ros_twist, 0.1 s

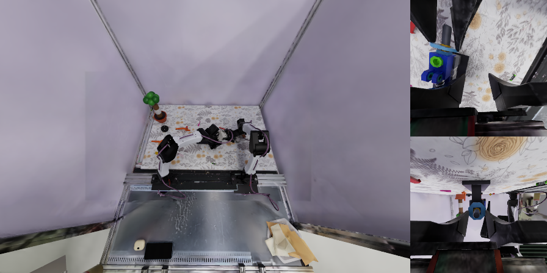R 340 -144 87, 1 73 -68, -100 4 2, 46. L 267 -78 79, 16 -52 -84, -96 -29 0, 60. Camera -175 -4 972, 50 0 -87, 1 -100 0

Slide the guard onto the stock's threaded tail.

right_twist: {linear: {x: 0.009, y: 0.017, z: -0.001}, angular: {x: 0.00, y: 0.00, z: 0.00}}
right_gripper: {position: 0.000}
left_twist: {linear: {x: 0.000, y: 0.000, z: 0.000}, angular: {x: 0.00, y: 0.00, z: 0.00}}
left_gripper: {position: 0.060}
